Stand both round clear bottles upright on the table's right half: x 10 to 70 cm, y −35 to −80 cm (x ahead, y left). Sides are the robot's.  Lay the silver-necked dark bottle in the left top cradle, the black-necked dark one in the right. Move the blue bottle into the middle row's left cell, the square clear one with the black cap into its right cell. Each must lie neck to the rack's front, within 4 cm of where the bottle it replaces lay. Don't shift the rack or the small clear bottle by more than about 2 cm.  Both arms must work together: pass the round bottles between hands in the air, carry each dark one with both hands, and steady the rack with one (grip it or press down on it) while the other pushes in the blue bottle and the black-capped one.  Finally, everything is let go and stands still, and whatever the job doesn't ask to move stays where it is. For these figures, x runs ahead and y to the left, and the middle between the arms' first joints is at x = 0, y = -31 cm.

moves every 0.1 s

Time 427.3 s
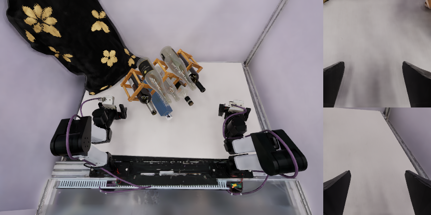C561 R592685362532503595592477469085 L429704368515528595599493486085

R488507497494490501500 L500496491500503509475
R476513494488480503500 L501491483499506519475
R470504493489474504500 L502480477502508525481
R470498492491473506500 L504471477505510528500
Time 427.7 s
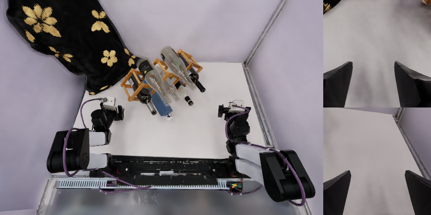C561 R588681361518504598596478483085 L430697365516526595598507481061

R469500492490473506500 L504474477504509528500
R468499493490473506500 L503481476502509529500
R467491494492473507500 L503483476501508529500
R467483493495473507500 L503483476501507529500
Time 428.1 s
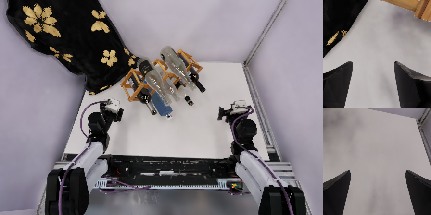C561 R582679358498508600598481503085 L431685360519519596592531476061

R467479491496473507500 L504479478502506529500
R467478489497473507500 L505474480503505529500
R467477486497473506500 L506465483505503530500
R467475484497473506500 L508459484507501530500
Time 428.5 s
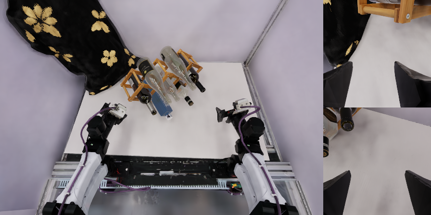C561 R574672355473509596595486528085 L435674353523516596576558472061

R466474481498473506500 L512455483508500530500
R466473479498474506500 L515453483509497530500
R466473475498474506500 L523451482510497529500
R466475473497475506500 L529446482512497528500
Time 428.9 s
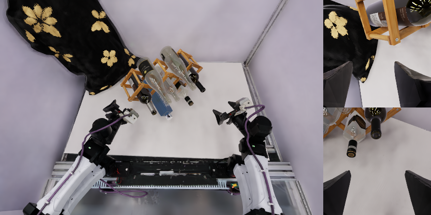C561 R567666350455507589588489546085 L445662348528512595559576473061

R466474469497475506500 L535446482513498527500
R466475466496475506500 L538447484513498526500
R466474462496476506500 L542456487514498524500
R466474460496476506500 L545459490515500521500
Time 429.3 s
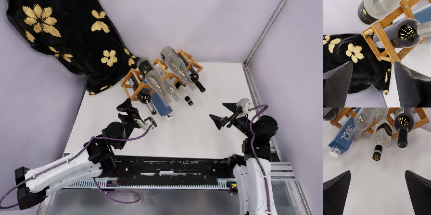C561 R558659342436506576576493564085 L464650342536511592532592476061

R465474459497477506500 L547470494516501518500
R465474459496477506500 L549476497517502516500
R466475459496478505500 L552489501516503515500
R465473459497477505500 L555499503516505515500
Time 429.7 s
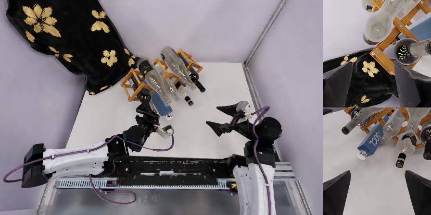C561 R548651330420503560560496580085 L484652340541512591501599487061

R468475462498479504500 L549509504512504514500
R472477466499481503500 L543514503509504513500
R482483476499487502500 L526503501507502506500
R490488486499493501500 L514492500505501500500
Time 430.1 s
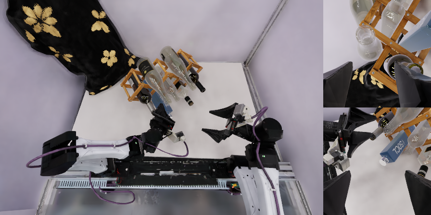C561 R540646321411501545545497589085 L496661342543515589481598492061

R496492493498497501500 L506481500505500495500
R497493495 L503480499504500493500
R498493495 L503482499503500494500
R498493495 L503485499502500495500
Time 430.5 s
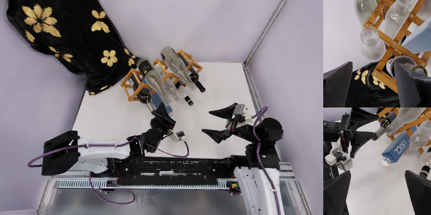C561 R540646320410501544544498590085 L496660342543513589482598495061

R498494496 L502487499502499496500
R498497497 L501488500501499496500
L500492500501499497500
L499496500
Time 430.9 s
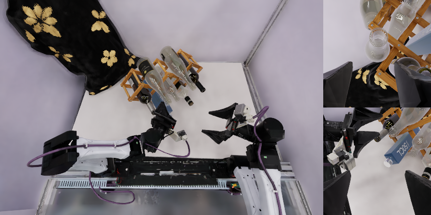C561 R539644319409501542542499591085 L497657341543510590486599496061

hold
hold
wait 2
L506501508500502500500
L512502516500503499500
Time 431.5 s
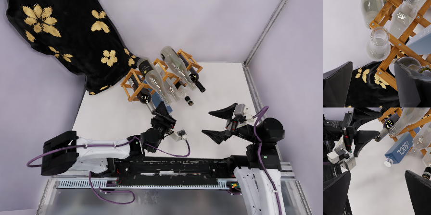C561 R539645319409501542542499591085 L497656342543509590487599496061

L516504528500503499500
L519509538
L518513539
L517512536500503501500
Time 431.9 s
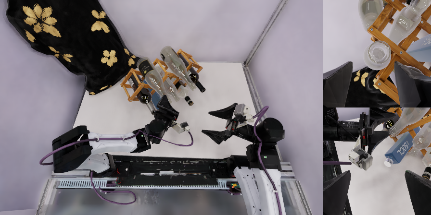C561 R539645319409501542542499591085 L500658352542510590487599496061

L515509528500503500500
L513507523
L509506517500502500500
L507507514
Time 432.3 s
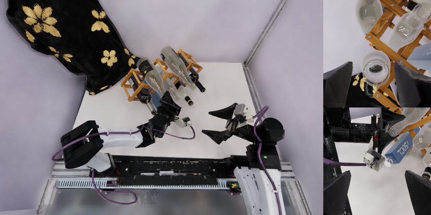C561 R539645319409501542542499591085 L503659358542509590487599496061

L505506510
L504506508
L502505506499502501460
L502505506499502501460
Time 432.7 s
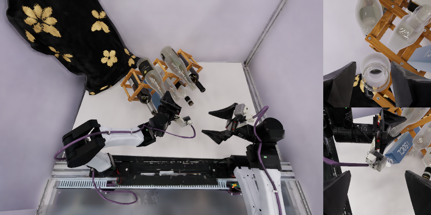C561 R539645319409501542542499591085 L503660359542509590487599496041

L502506505499501501460
L502505505499501501469
L502504505499501501469
L501503504499501500469
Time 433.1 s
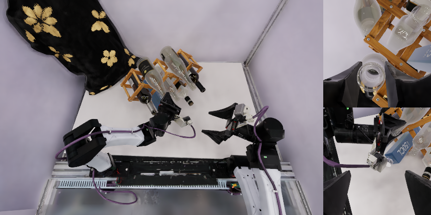C561 R539645319409501542542499591085 L504660360542510590485599496032

L501502503
L502502501
L500497500495501502490
L499492498490501505490
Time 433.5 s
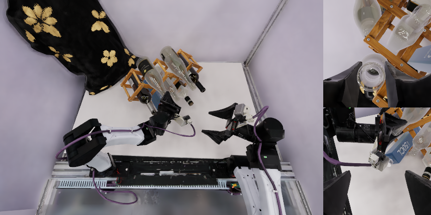C561 R539645319409501542542499591085 L504660361542511590485599494032

L497472498487500504490
L494452495485499502490
L495435485486498496490
L497423476488496493490
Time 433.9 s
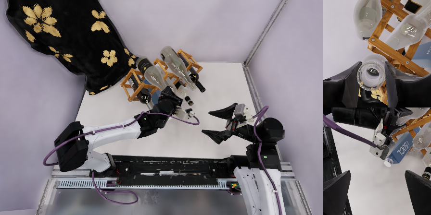C561 R539645319409501542542499591085 L505651362541527587486596477032

L505426458490495491490
L512428442492494490490
L516435431491494488490
L515443432490492489490
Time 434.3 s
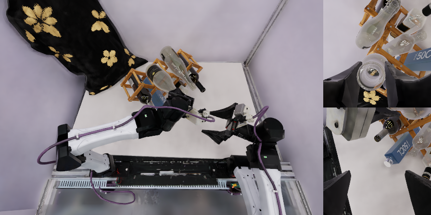C561 R539644319409501542542499591085 L516635344549537579497591459032

L509454443488489490490
L507466449486489490490
L508478453483492489490
L507482457483493488490
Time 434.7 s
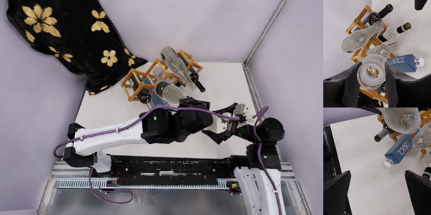C561 R539644319409501542542499591085 L526628328552548571511579439032

L502484469483494488490
L498483477485494488490
L497484487485495487490
L499484493486496486490
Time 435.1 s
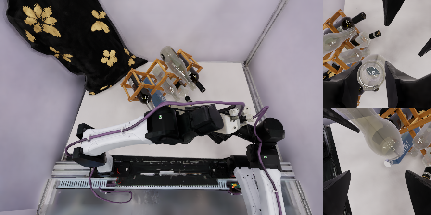C561 R539644319409501542542499591085 L531630319557558558521558421032

L501486501485497485490
L504486507484497483490
L504486514484497483490
L506485515484498481490
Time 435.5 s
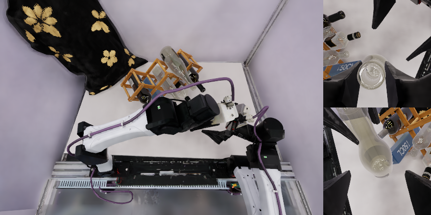C561 R539644319409501542542499591085 L532634320561565545528535411032

L508485516484499480490
L512486515484499478490
L509489521486498479490
L505490526488496481490
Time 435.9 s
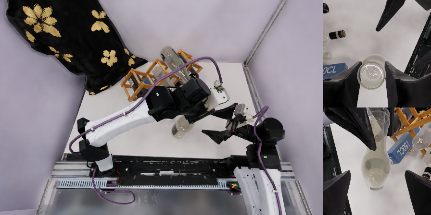C561 R539644319409501542542499591085 L533641326565569532535511407032

L504481519494497483490
L505472510500498484490
L509467501505500485490
L510467497506501486490
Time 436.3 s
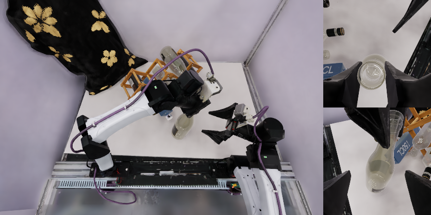C561 R539644319409501542542499591085 L531643331566569531539504408032

L509468496506501487490
L507468497507500488490
L506468498507500489490
L504470498506500490490
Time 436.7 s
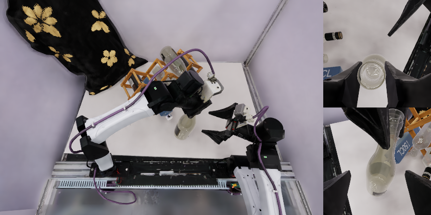C561 R539644319409501542542499591085 L533641330569566530538503407032

L503474500505500491490
L502481503504499493490
L503491504503499497490
L503501504
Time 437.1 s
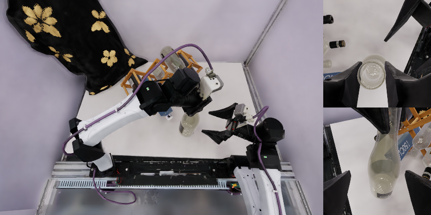C561 R539644319409501542542499591085 L533634330574559533538504408032

L502506503
L502507502
L502506502
L502506501
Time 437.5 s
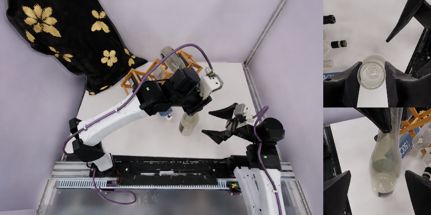C561 R539644319409501542542499591085 L533634330574558534539504408032

L502506501
L502506501
L502506501
L501504500
hold
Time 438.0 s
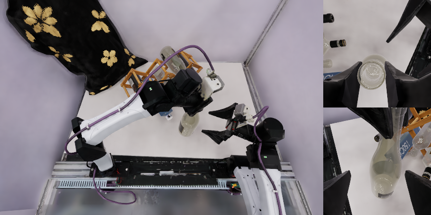C561 R539644319409501542542499591085 L534636331573560533539504408032

L499498499
L499498499
L499498499
L499498499
L499498499
L499498499
L499498499
L499498500
L499498500
L499497500
L499497500
L500497500
L500497501
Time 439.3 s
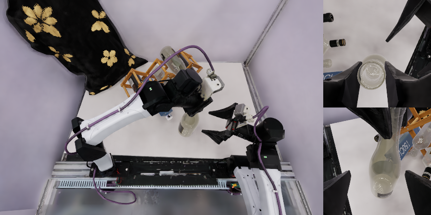C561 R539644319409501542542499591085 L534636330573560533539504408032

L500498500
hold
hold
hold
R495497512502505500500
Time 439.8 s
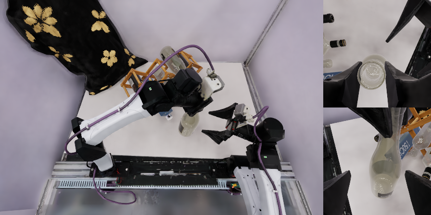C561 R539644319409501542542499591085 L534635330573560533538504408032

R491493524504509501500
R479492530504508501500
R473492535504508502500
R472494533503507501500
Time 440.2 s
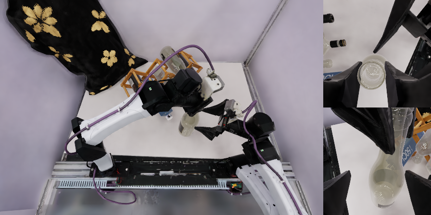C561 R531645323408502540540500592085 L534635330573560533538504408032

R473493530503506502500
R480492524504505502500
R484488518505504502500
R489486512505503502500
